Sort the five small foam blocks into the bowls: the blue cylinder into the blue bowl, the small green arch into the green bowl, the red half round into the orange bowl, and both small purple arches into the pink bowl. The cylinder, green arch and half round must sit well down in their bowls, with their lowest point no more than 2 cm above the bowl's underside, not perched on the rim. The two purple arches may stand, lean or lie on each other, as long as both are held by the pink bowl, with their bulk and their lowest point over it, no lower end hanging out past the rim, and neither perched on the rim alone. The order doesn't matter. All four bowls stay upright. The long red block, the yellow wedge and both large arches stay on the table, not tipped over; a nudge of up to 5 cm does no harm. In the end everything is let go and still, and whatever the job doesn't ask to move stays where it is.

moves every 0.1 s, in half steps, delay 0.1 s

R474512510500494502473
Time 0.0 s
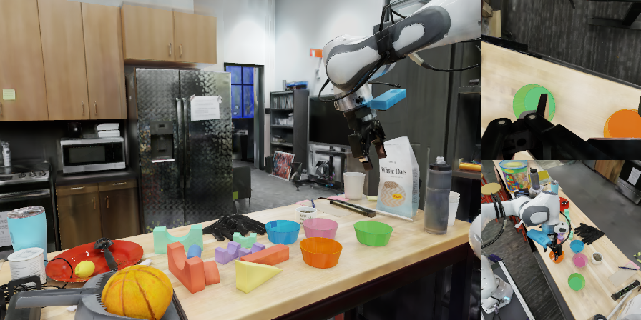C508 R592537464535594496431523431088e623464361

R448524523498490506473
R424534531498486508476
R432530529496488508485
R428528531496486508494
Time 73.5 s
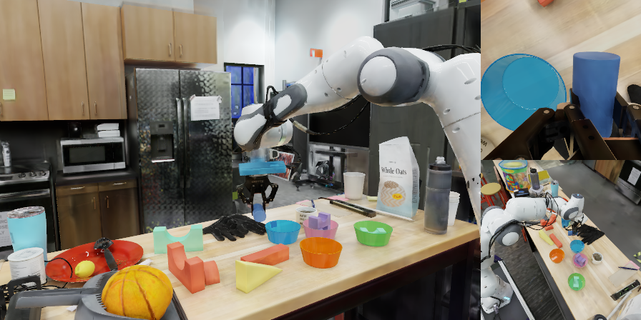C508 R516581506503600499400503496034e582482413

R574512521500500506490
R558510513500500508490
R556524513500500508490
R554538511500500508490
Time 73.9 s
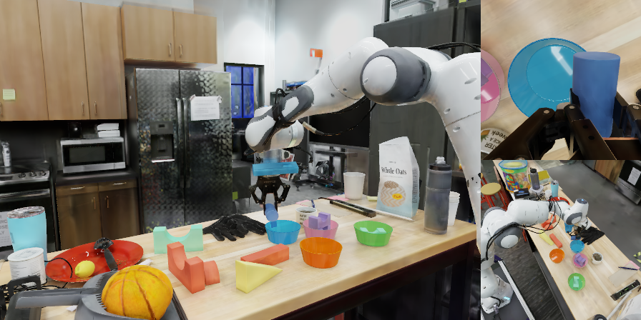C508 R526584511503600499400503496034e584482414

R554548511500500508490
R542542508502500508490
R526548504502500506490
R510550498502500506490
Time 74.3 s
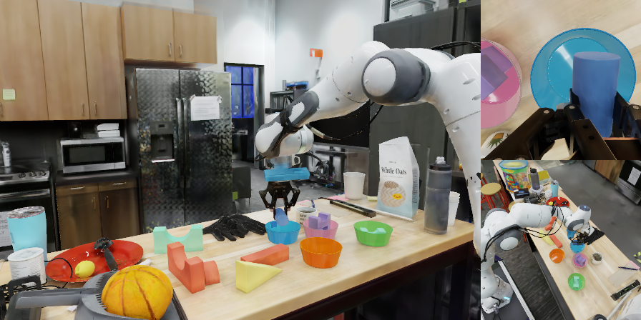C508 R534590514503600499400503496034e586483416

R500550494500500506490
R496546494500500506490
R496540496500502506490
R496532496502502508490
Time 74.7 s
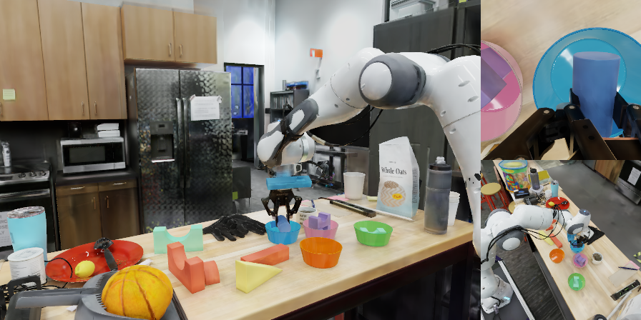C508 R535596514503600499400503496034e585484417

R498526496502502508490
R498524494502502506490
R500522494502500506490
R500524496502500506490
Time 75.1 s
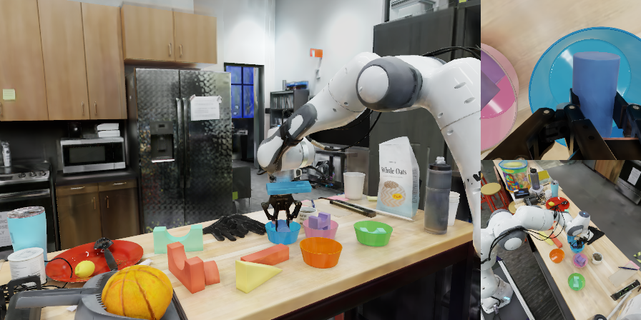C508 R535600514503600499400503496034e584485418

R500518496500500506490
R500514496500502506490
R498508496502502506490
R496504496502502508490
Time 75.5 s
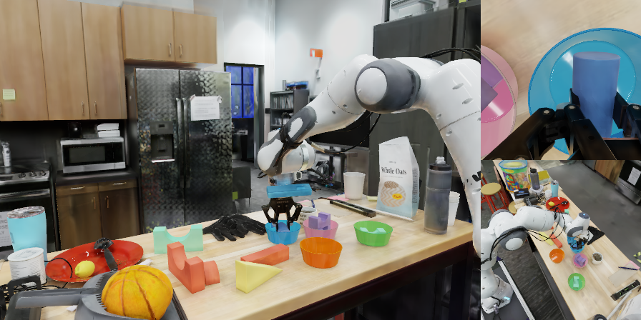C508 R535602514503600499400503496034e584486419

R496504496502502508490
R498504494500502506490
R500502492
R500500492
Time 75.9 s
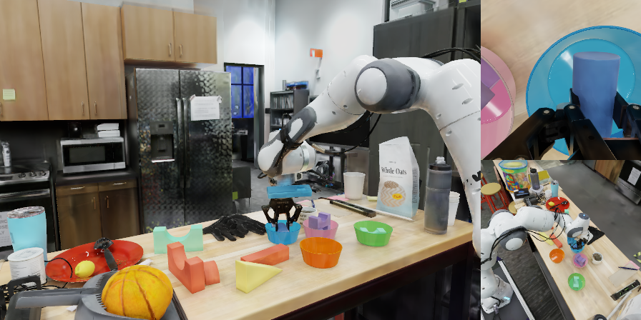C508 R535602514502600499400502497034e584486419

R498498494
R498496494
R498494494
R500494496
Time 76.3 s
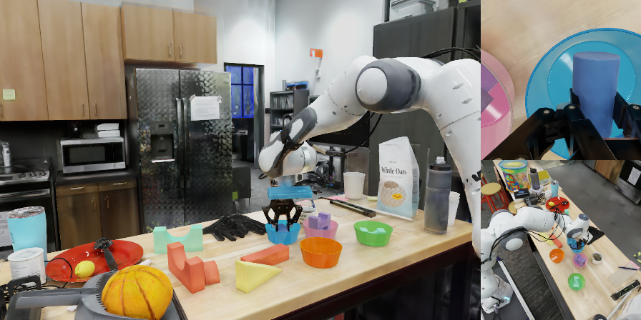C508 R534603514501600499400501497034e584486419

R500494498
hold
hold
hold
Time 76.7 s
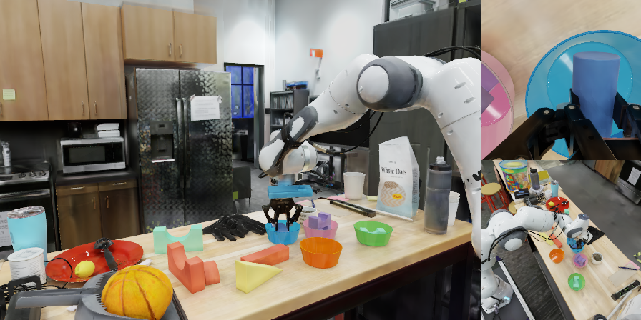C508 R534602514500600500400500497034e585485418

hold
R502502500500500500520
R500502500500500500520
R500500500500500500520
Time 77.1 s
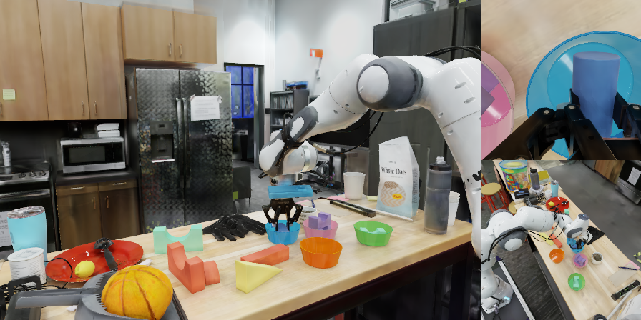C508 R535602514500600499400500497041e585485418

R500500500500500500513
hold
hold
hold
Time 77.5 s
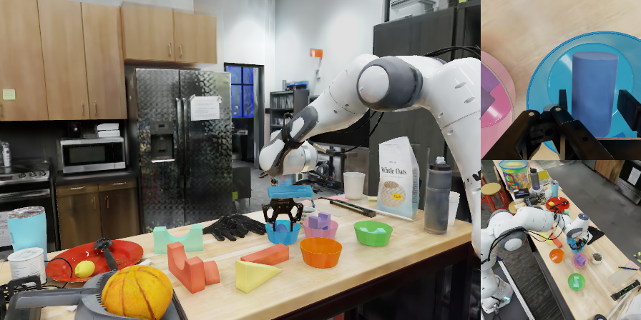C508 R535602514500600499400500497054e585484418

hold
R494456496500496500500
R490412490500492500500
R474380470500488500500
R460366454500486498500
R447392441500488498500
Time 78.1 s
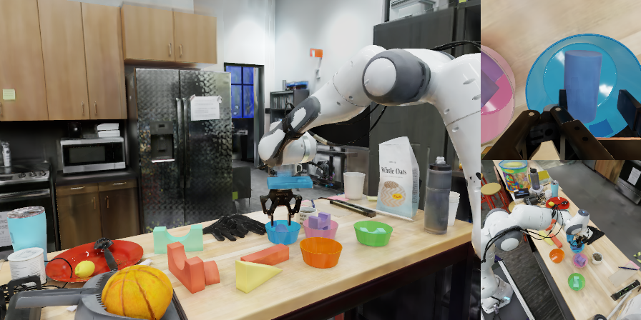C508 R531589511498600499400498492054e587481414

R441426433500488496500
R445456435500490494500
R447482433500492492500
R449496433502494490500
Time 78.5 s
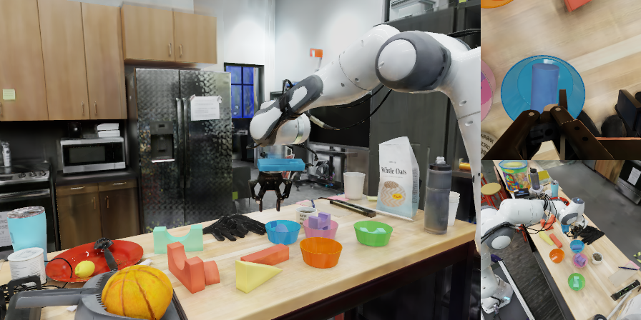C508 R520578501496600499401496484054e588477407

R449500433502496490500
R449500433504496492500
R449498433504496492500
R449498435504496492500
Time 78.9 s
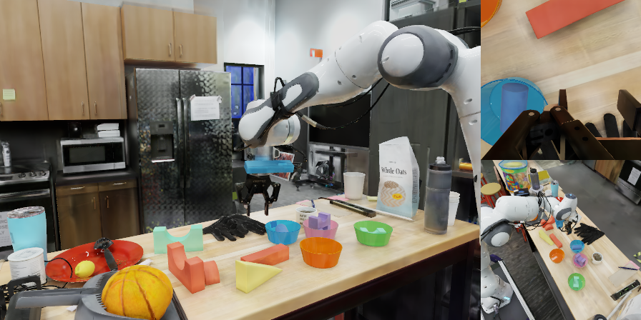C508 R510578489497600497402497480054e586476404

R449498437506496492500
R447498437506496494500
R447498439506496494500
R447500439506496494500
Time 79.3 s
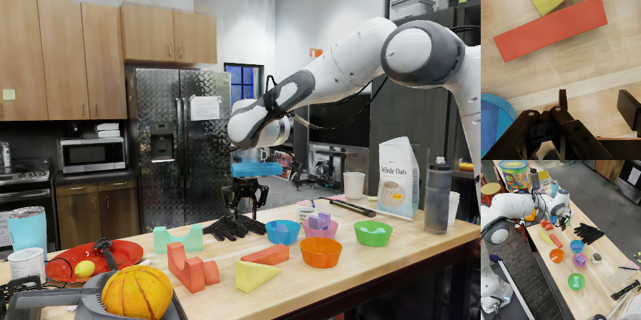C508 R500578478498600497403497475054e584475401

R445500441506496494500
R445500443506496494500
R443504443506496494500
R443506445506496494500
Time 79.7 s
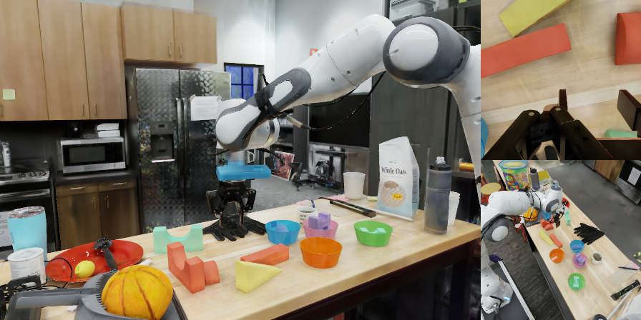C508 R490578467498600497405497470054e582475399

R446510453506498494500
R458510468508500494500
R464520480508500494500
R468526490506500494500
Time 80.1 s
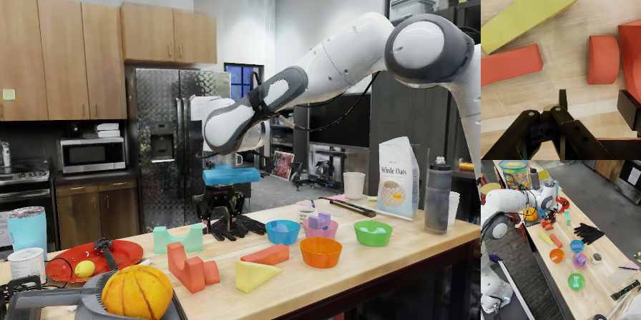C508 R484578458498600497406498467054e580475397

R468528496506500496500
R468528500506502496500
R470524504508502496500
R472522506508502496500
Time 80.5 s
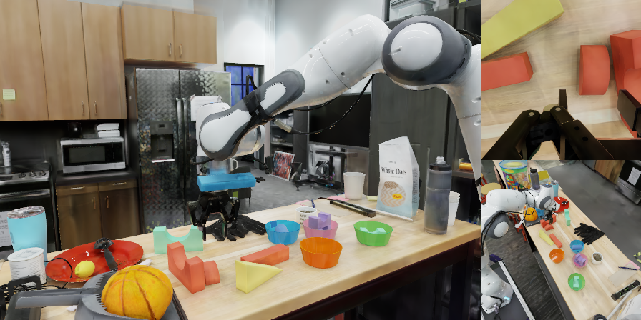C508 R481581454499600497406498465054e579476397

R472518506508502498500
R472518508508502498500
R474516508508502498500
R476516508508504498500
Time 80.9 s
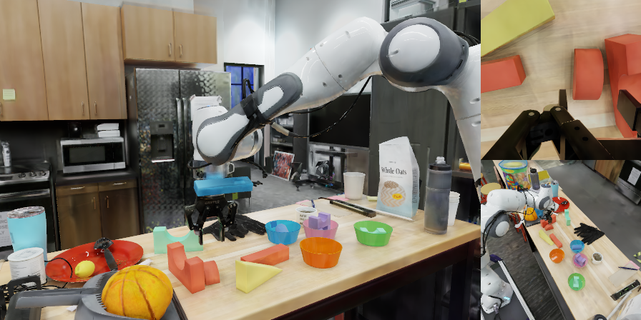C508 R479583452499600497407498464054e578477397

R478514512506504496500
R482512514506504496500
R484510518506504496500
R486508518508504496500
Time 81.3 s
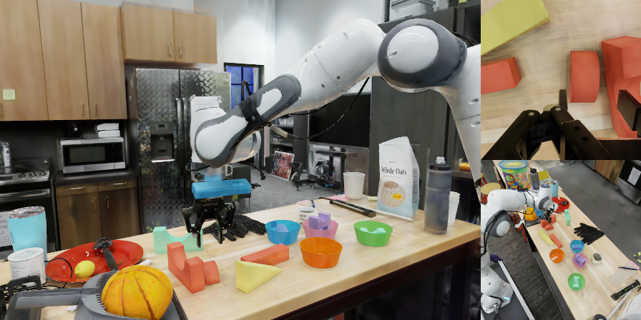C508 R478584452499600497407498464054e577477397

R486506518508504496500
R486506518508504498500
R486506514504504498500
R490506510
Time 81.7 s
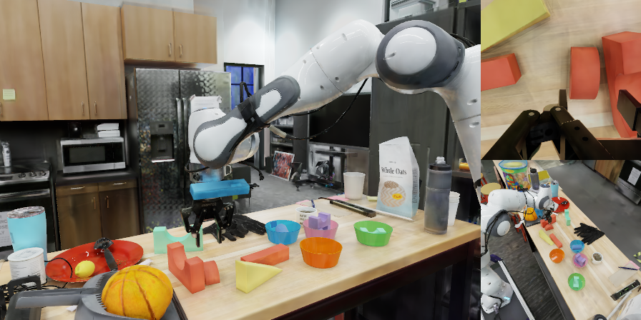C508 R477584453500600499406499465054e576478398

R496504508
R500502504
R504498502
R504496500
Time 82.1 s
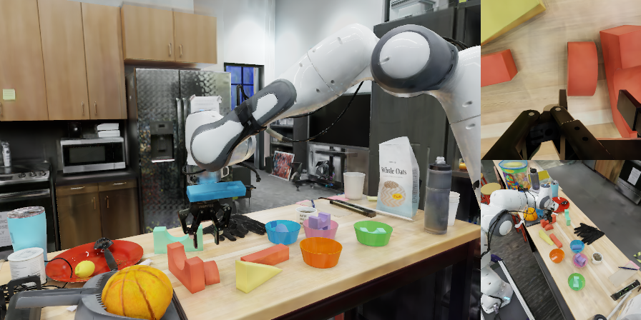C508 R476585454500600500406500466054e575479398

R504496498
R506498498
R506498496
R506498496
R506498496
R506498496
R504498496
R504498498
R504498498
R502522498500498500492
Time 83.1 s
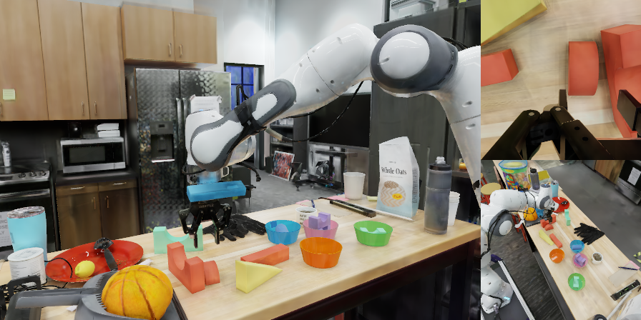C508 R476585454500600500406500466054e574479398

R502544498500498500492
R502558500500498500495
R496554504
R492552506
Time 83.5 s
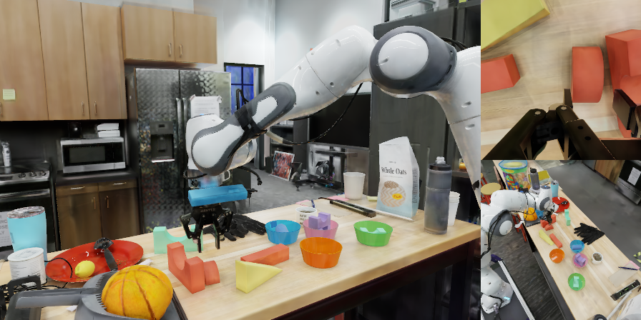C508 R478589453502600499406501466046e574479399

R490548508
R490544506
R490540506
R490536506
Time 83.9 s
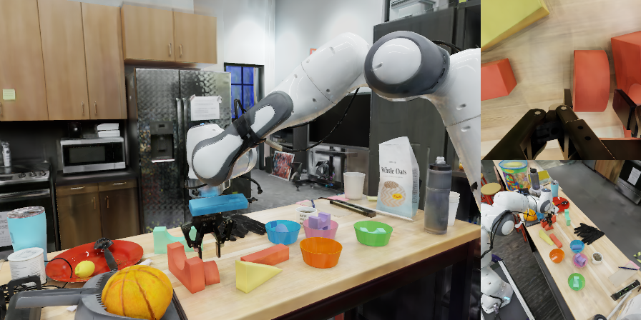C508 R478595453502600498406501466046e572481400

R490534508
R490534508
R490534508
R490530508
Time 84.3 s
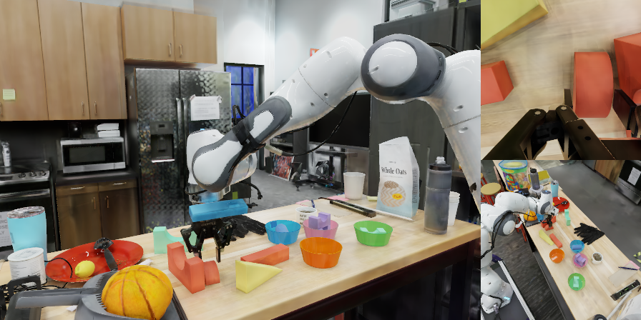C508 R478598453502600498406501466046e571482401

R490524508
R492518508
R492514508
R492512506
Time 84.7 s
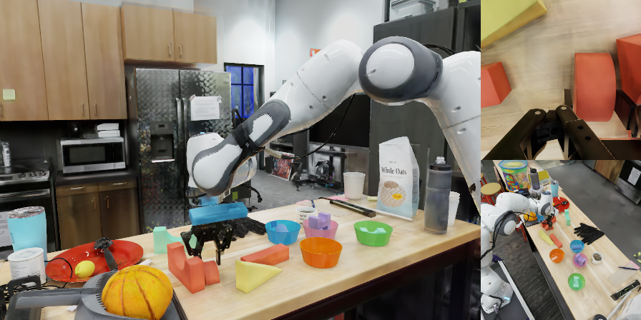C508 R477599453502600499406501466046e571482401

R492512504
R496510502
R498506502
hold
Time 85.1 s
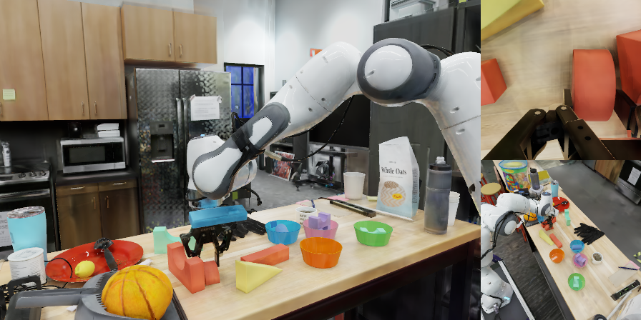C508 R476601454501600500406500465046e570483401

hold
hold
hold
R500496500500500500460
R500496500500500500460
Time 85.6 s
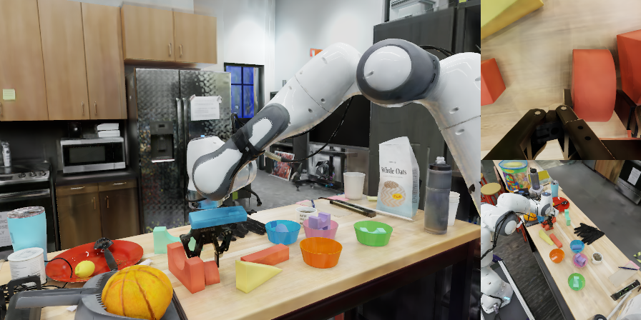C508 R476601454501600500406500465043e570483401

R500496500500500500460
R500496500500500500467
R500496500500500500469
R500496500500500500469
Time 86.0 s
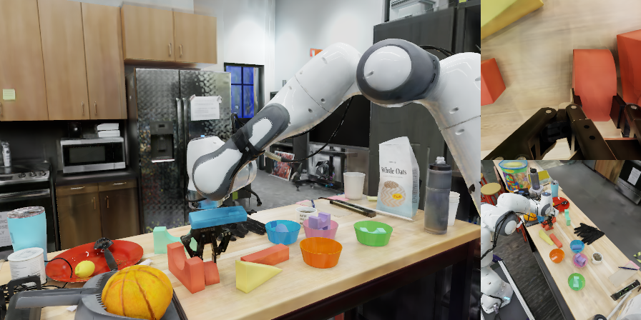C508 R476601454500600500406500465031e570483401

R500448500500500500469
R500402500
R502360498
R506336496
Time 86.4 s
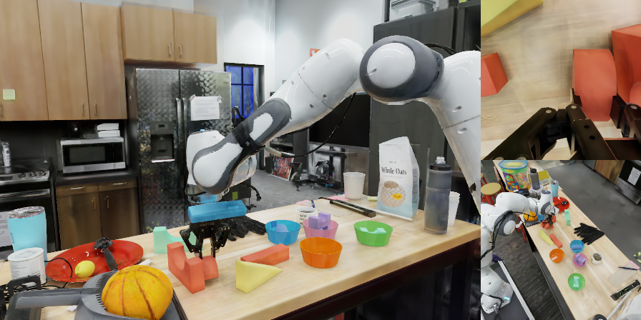C508 R476592455500600501406500465031e573481400

R506380492
R506432488
R504482486
R500508486494500498490
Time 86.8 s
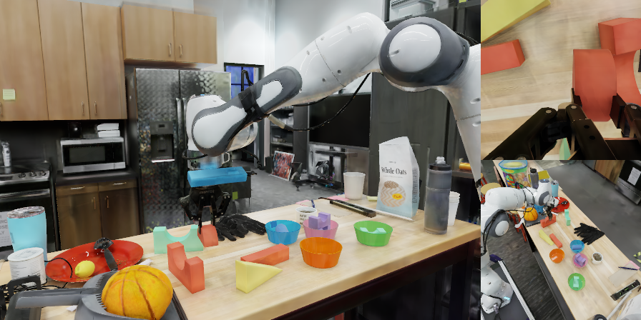C508 R477575456499600503406500466031e577476396

R498512486494500498490
R498512486494500498490
R498508488
R496504490
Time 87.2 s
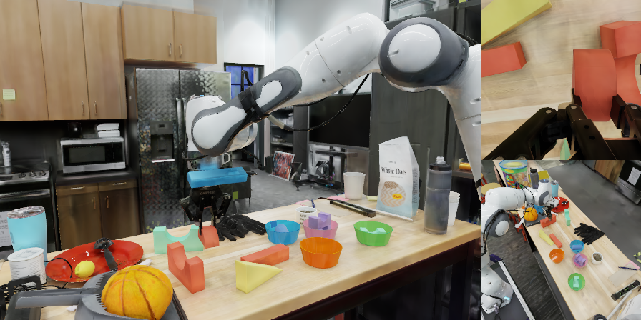C508 R477577455501600502406501466031e577477396

R496500494
R496498498
R496496500
R498496502
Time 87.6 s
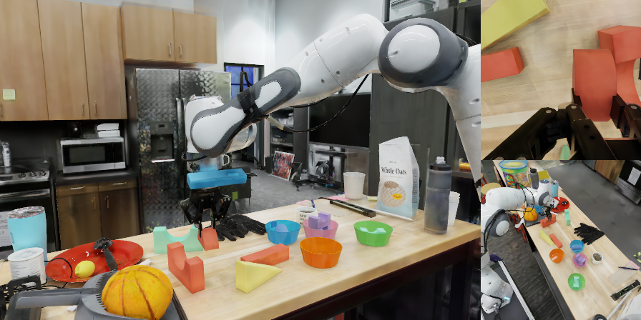C508 R477577454500600500406500466031e577477396

R498496502
hold
hold
hold
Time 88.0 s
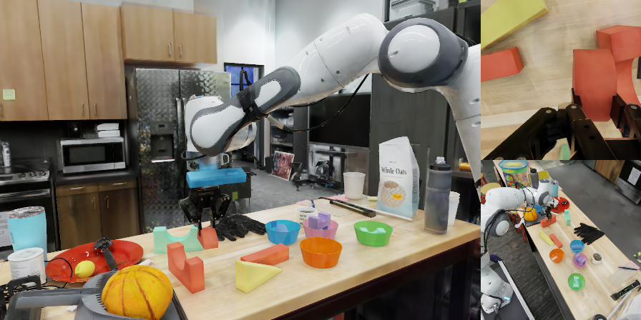C508 R476577454500600500406500466031e577477397

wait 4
R528502508
R558504513
R586506519
R582502511
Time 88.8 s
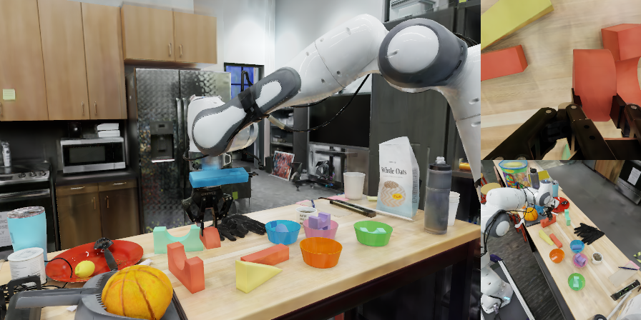C508 R481578456501600499406501466031e578476397

R588498509
R592496507
R604498509
R588500505504500504490
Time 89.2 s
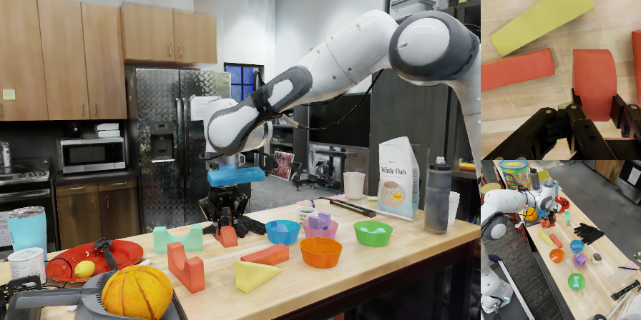C508 R492578459502600498406501466031e584473396

R592500507504500504490
R594500507504500504490
R602502509504500504490
R586500505506500506490
